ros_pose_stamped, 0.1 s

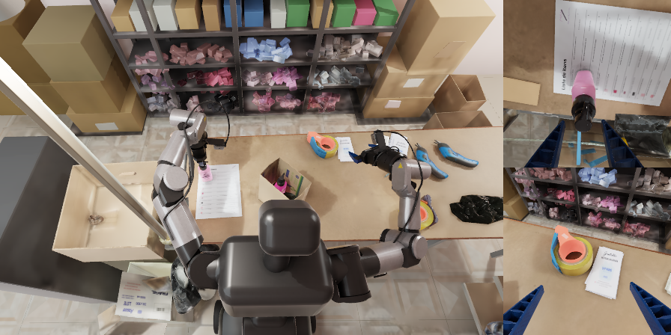R 533 -421 188, 75 30 -59, 37 -93 -1, 101. L 498 294 177, 2 -1 -100, -98 -19 -2, 42. Camera -155 48 1209, 51 2 -86, 0 -100 -2
right_pose: {position: {x: 0.5326, y: -0.4209, z: 0.1882}, orientation: {x: -0.877, y: -0.164, z: -0.442, w: 0.091}}
right_gripper: {position: 0.1010}
left_pose: {position: {x: 0.4977, y: 0.2941, z: 0.1771}, orientation: {x: -0.770, y: 0.638, z: -0.011, w: 0.004}}
left_gripper: {position: 0.0417}

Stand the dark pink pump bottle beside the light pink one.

left_pose: {position: {x: 0.4877, y: 0.2717, z: 0.1963}, orientation: {x: -0.784, y: 0.620, z: -0.033, w: 0.005}}
left_gripper: {position: 0.0423}
